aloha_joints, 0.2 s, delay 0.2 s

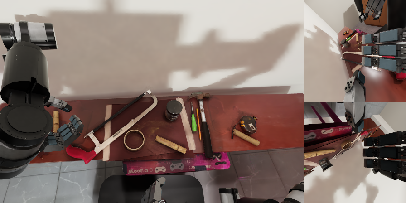R joints 128 -93 -104 39 -57 -116 -62, 224 21 103, 85 29 -45, -30 -44 -85, 28, tips -111 -68 128, -100 -101 128, -76 -118 128, -53 -137 120. L joints -133 -97 -147 61 -120 118 -103, 474 312 164, 55 -72 -43, -84 -44 -33, 24, tips -113 71 126, -96 97 127, -72 114 125, -50 134 119. Torso joints 11. Base. Camera 221 57 734, 49 -5 -87, 0 -100 6
[-2.327, -1.688, -2.566, 1.070, -2.099, 2.054, -1.801, 0.21, -0.113, 0.071, 0.126, -0.096, 0.097, 0.127, -0.072, 0.114, 0.125, -0.050, 0.134, 0.119, 2.229, -1.631, -1.821, 0.676, -0.997, -2.025, -1.085, 0.24, -0.111, -0.068, 0.128, -0.100, -0.101, 0.128, -0.076, -0.118, 0.128, -0.053, -0.137, 0.120, 0.011, 0.000, 0.000, 0.000]

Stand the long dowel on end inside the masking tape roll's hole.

[-2.327, -1.688, -2.566, 1.070, -2.099, 2.053, -1.801, 0.38, -0.113, 0.065, 0.131, -0.109, 0.114, 0.134, -0.085, 0.132, 0.132, -0.062, 0.152, 0.126, 2.229, -1.631, -1.821, 0.676, -0.997, -2.025, -1.085, 0.24, -0.112, -0.069, 0.128, -0.100, -0.101, 0.128, -0.076, -0.118, 0.128, -0.053, -0.137, 0.120, 0.011, 0.000, 0.000, 0.000]
